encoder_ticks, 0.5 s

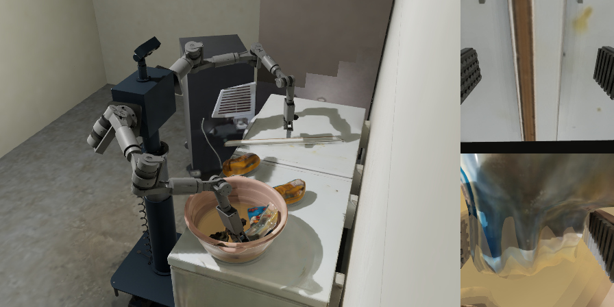R joints -30 40 21 -88 70 59 -3, 559 -392 43, 32 3 -95, 78 -58 24, 70. L joints 12 40 -3 -79 -98 71 -62, 531 484 59, 1 0 -100, 40 -92 0, 79. Camera 903 -1476 1269, -28 78 -56, 94 34 0
1703,2500,2286,1049,2849,2716,2014,70,2182,2499,2008,1154,933,2852,1340,79

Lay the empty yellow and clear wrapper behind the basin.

1726,2486,2289,1036,2865,2742,2011,29,2182,2499,2008,1154,933,2852,1340,80
